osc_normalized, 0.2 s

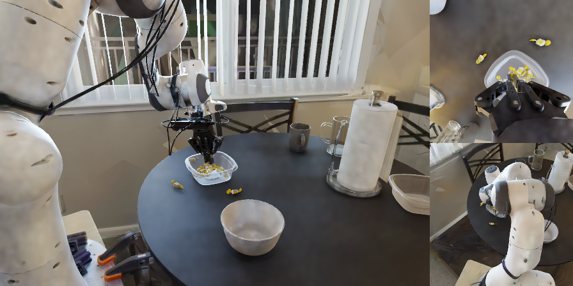R 543 277 80, 10 -14 -99, -48 86 -17, 14. Camera 46 -503 541, 51 76 -39, 83 -56 0

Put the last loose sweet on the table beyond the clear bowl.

[0.133, 0.032, 0.091, 0.053, 0.059, 0.374, 1.00]
